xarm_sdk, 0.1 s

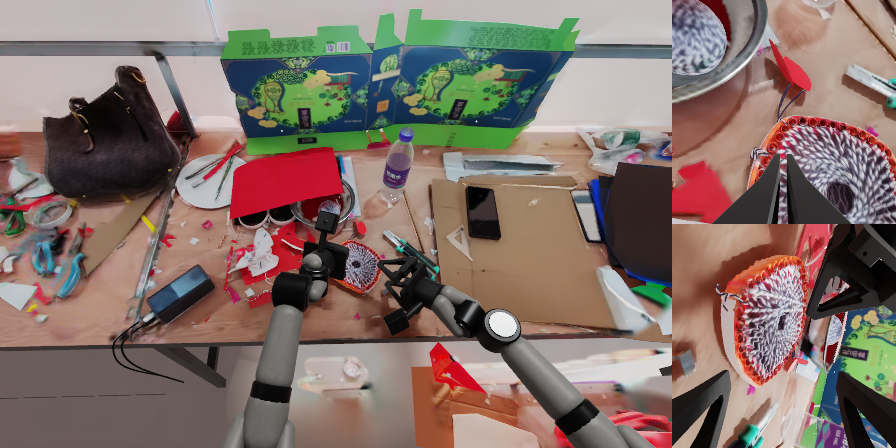R 577 -46 61, 60 66 -45, 30 33 90, 67. L 654 51 40, 64 -47 -61, -42 -88 23, 4. Base. Camera 248 97 790, 54 -4 -84, -4 -100 3
right.set_servo_cartesian([576.6, -46.5, 61.1, 116.5, 0.2, 138.0])
right.set_gripper_position(636)
left.set_servo_cartesian([653.7, 51.4, 40.3, 159.2, -49.0, -9.6])
left.set_gripper_position(39)
base.move(0.0, 0.0, 0.0)

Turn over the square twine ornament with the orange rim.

right.set_servo_cartesian([576.7, -46.2, 60.8, 116.5, 0.1, 138.0])
right.set_gripper_position(640)
left.set_servo_cartesian([654.4, 51.2, 40.8, 159.2, -49.1, -9.5])
left.set_gripper_position(41)
base.move(-0.1, 0.1, 0.0)
